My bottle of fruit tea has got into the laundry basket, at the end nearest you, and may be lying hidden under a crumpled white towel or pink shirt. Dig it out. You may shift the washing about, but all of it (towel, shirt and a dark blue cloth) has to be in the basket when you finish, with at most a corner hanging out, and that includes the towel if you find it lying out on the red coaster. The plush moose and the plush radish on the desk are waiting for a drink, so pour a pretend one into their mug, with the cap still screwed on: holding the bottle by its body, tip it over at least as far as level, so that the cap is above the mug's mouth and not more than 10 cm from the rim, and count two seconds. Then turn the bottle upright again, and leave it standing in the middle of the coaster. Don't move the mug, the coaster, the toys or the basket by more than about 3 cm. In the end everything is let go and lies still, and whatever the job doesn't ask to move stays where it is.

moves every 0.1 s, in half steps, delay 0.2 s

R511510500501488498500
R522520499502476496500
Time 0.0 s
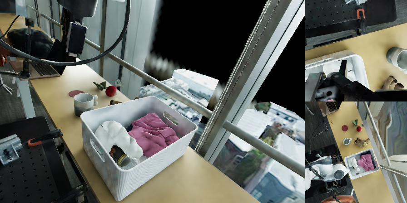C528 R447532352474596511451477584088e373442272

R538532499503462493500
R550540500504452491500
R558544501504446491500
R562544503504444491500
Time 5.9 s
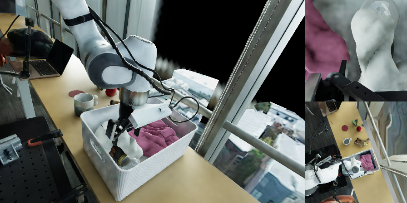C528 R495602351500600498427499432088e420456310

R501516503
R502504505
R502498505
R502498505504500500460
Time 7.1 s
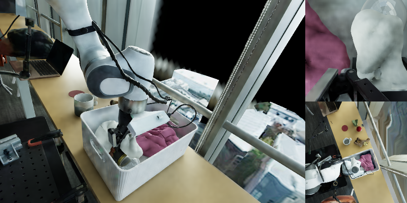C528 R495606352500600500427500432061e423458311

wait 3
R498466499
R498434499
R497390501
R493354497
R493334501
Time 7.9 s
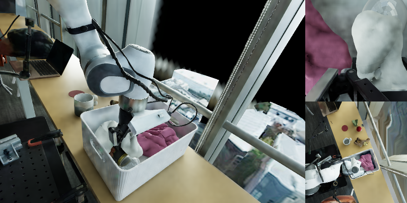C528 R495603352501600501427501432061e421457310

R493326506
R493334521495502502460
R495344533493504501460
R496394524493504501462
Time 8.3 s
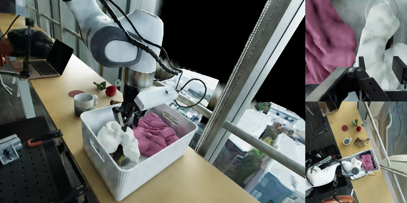C528 R496582355501600503428502430041e413450303

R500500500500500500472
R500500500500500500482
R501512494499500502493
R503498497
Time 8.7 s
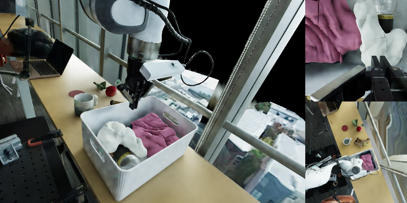C528 R496567360501600504429503430004e407447299

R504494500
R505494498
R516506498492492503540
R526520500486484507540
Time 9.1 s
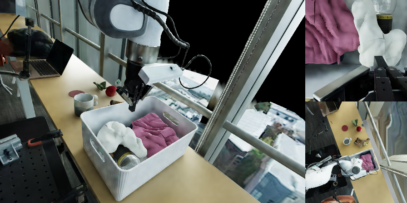C528 R495569359500600504429503429000e408447300

R535534500480476511540
R542544499476472511540
R545546497476474511540
R537534496479482508540
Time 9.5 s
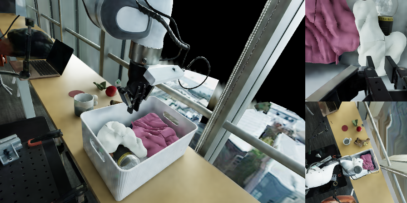C528 R497571360497600500435499424027e410449302

R533526495482484507540
R529518493482486505537
R525514491484486506528
R525514493484488506518
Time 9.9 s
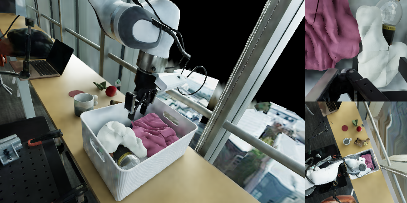C528 R501576361494600493443490418065e417454308

R523514492484488506508
R523516492484488506500
R523516492485488504500
R519510491488492503500
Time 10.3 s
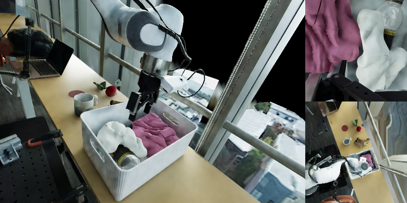C528 R503579361492599488449486415088e420456311

R515506491488496502500
R511500490490498502500
R509496489491498501500
R507496488491498501500
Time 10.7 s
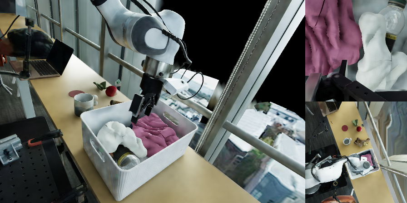C528 R504581361491598485452483414088e422459313

R507496488491498501500
R506498492494500499500
R504500495
hold
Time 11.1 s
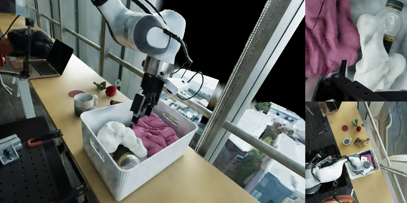C528 R505580360491598483453480414088e422459313

hold
hold
hold
hold
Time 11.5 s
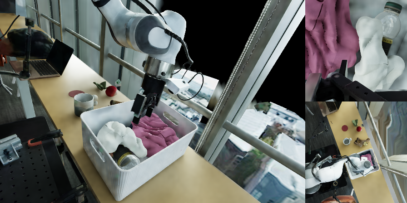C528 R505580360491598482453479414088e423459313

hold
hold
hold
hold
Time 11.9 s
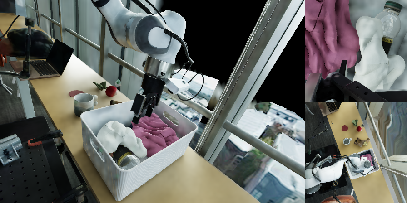C528 R505580360491598482452479414088e423459313

R491528496500500500492
R482556492500500500492
R482560492500500500494
R480578491
R482584490
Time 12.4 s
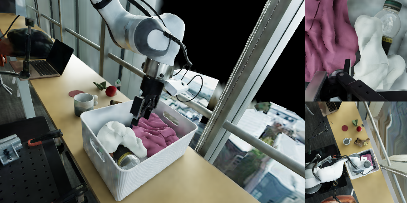C528 R504583359490598481452478415080e424460314

R486570492
R489568491
R493562491
R495556491
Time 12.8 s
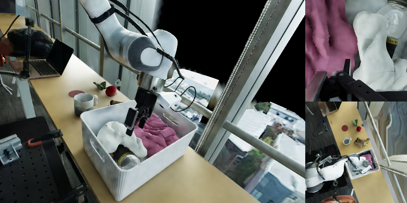C528 R501594358489597480453477415080e426463316

R497542492
R498536495
R498532495
R498530495
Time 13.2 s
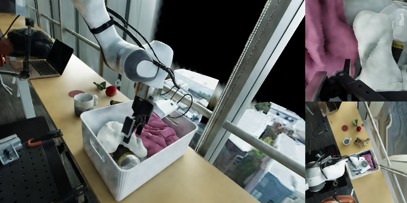C528 R500601357489597480453477415080e428465317

R500526496
R500524496
R500524496
R500524496
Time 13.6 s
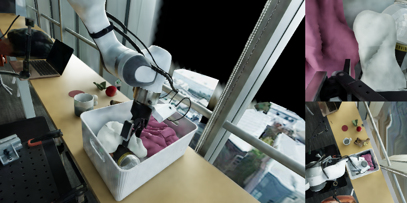C528 R500605356489597480453477415080e429466318

R498526495
R500522496
R500516496
R501510498
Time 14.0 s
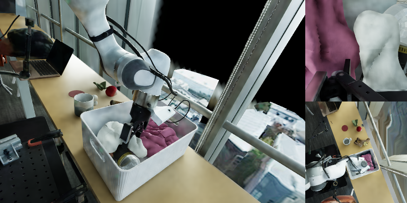C528 R499607356489597480453477415080e430467318

R501506498
R501506498503500497460
R501506498503500497460
R499506497503500497460
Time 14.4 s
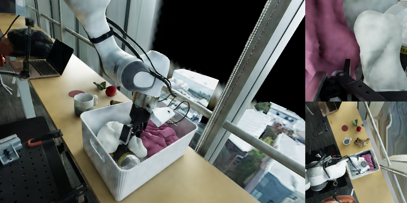C528 R499608356489597480453478415079e430468319

R497504497503500499460
R497500497500498500460
R497500497500498500460
R497500497500498500460
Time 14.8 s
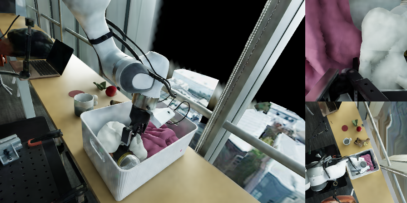C528 R500609356490598482452479415060e430468318

R497500497
R497500497
R497500497
R496500498
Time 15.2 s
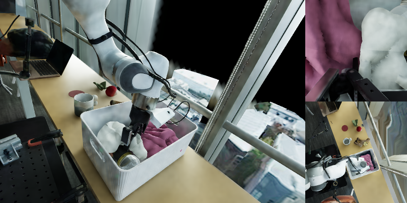C528 R500609356491598482452480415060e430467318

hold
hold
hold
hold
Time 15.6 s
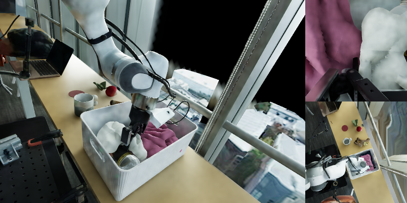C528 R500609355491598482452480414060e430467318

hold
hold
hold
hold
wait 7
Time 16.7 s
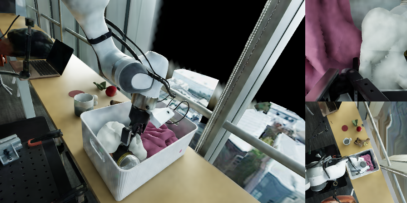C528 R500609355491598482453479414060e430467318

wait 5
R500476500
R500454500
R498422504503504499490
R499394508505508498490
R496364514509512495490
R492346518511518494490
R497340527514524493490
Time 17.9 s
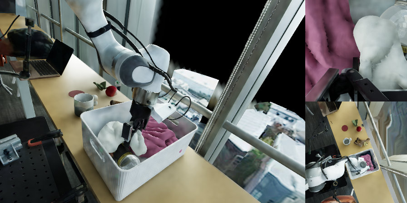C528 R500602356492598483453481414060e427464316

R503340534515526491490
R531360550515528491490
R557382566514528493490
R575418574512524497490
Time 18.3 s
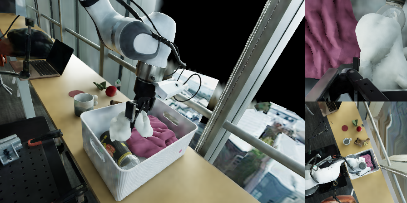C528 R502581360496599490446489416060e420456310

R587446577510520498490
R588470573507518499490
R577488559504516502490
R570494554504514502490
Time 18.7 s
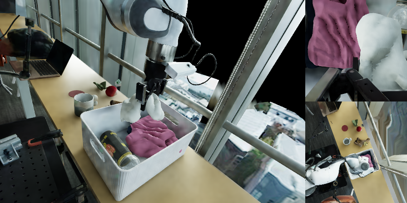C528 R510568368500600496440497420060e419455309

R563492551504514502490
R557488549504512502490
R551486544504512502490
R543486541503512503490
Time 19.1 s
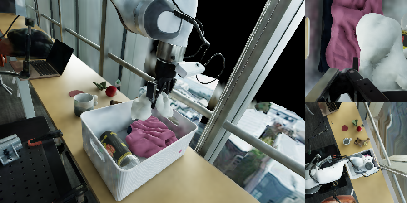C528 R518568373501600497437498422060e424460313

R537486536503512503490
R534486532503510503490
R530488531504510502490
R529488530506510502490
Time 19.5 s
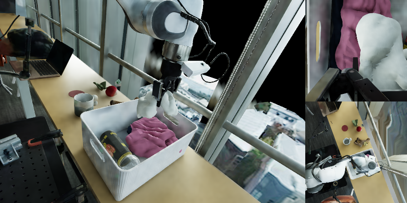C528 R523567377501600498436499423060e427463315

R527488529505510504490
R522488525503510503490
R518488523503510503490
R514490519503508503490
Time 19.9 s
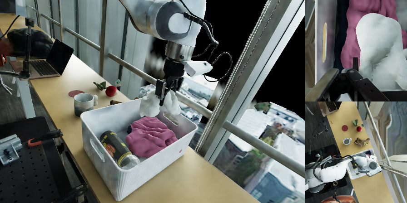C528 R525567378502600499436500424060e428465316

R512490518503508503490
R510490517503508503490
R508490517503508503490
R509490515501508503490
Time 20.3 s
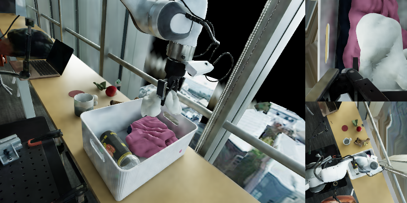C528 R526567379501600499435500424060e429466316

R509492510
R508494508
R505498504
hold
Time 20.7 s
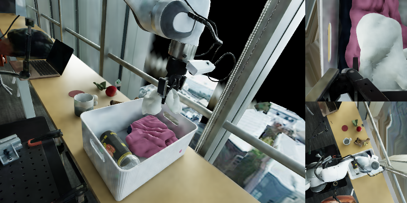C528 R527566381500600499433500426060e430467317

hold
hold
hold
hold
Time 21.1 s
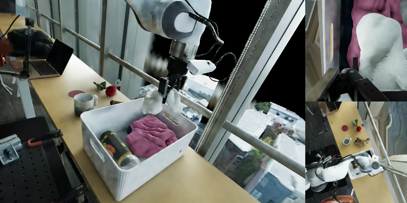C528 R528566381500600500432500427060e431468317

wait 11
R504528495
R510556491
R512558492
R522576494
R528586497
R531586498504496495490
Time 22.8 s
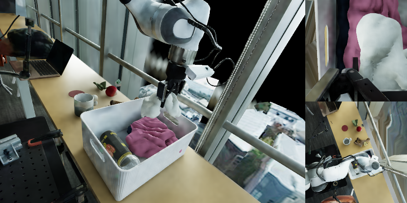C528 R527572379498600498432498427060e432469318

R529582499504496495490
R526572500504496495490
R523558503503496497490
R521542507503494497490
